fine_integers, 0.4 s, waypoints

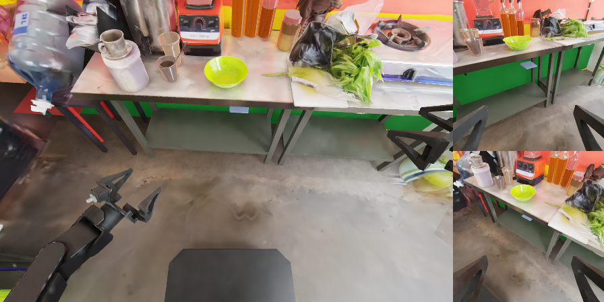R 451 -323 297, 76 49 -43, 54 -84 -1, 99. L 418 246 84, 84 -52 -13, -53 -85 -1, 99. Base. Camera 218 25 594, 50 -1 -86, 0 -100 1
45109,-32324,29726,-23273,-6767,-14678,9938,41843,24560,8397,20449,-5934,17969,9937,0,0,0

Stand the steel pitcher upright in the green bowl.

45104,-32307,29739,-23246,-6759,-14691,9938,41840,24566,8382,20467,-5931,17954,9930,2016,385,86
